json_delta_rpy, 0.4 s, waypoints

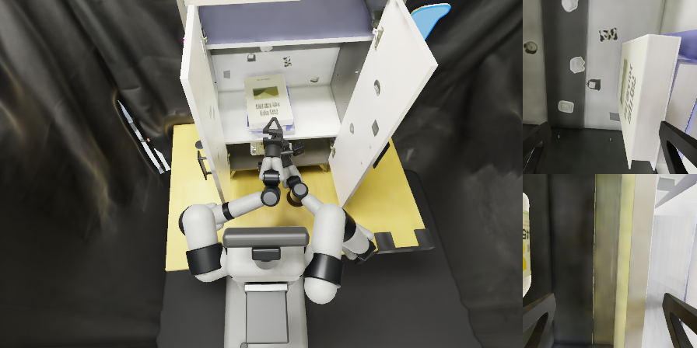R 520 -58 302, 94 33 -5, 4 4 100, 89. L 472 -48 471, 99 -11 1, 0 -9 -100, 88. Camera -176 11 1321, 48 -1 -88, -3 -100 -1

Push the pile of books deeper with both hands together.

{"right": {"position": {"x": 6.5, "y": -2.5, "z": -0.8}, "rotation": {"roll": -0.5, "pitch": 0.6, "yaw": -0.8}, "grip": 0.98}, "left": {"position": {"x": -8.3, "y": -0.7, "z": -3.6}, "rotation": {"roll": 0.1, "pitch": 0.4, "yaw": -0.1}}}
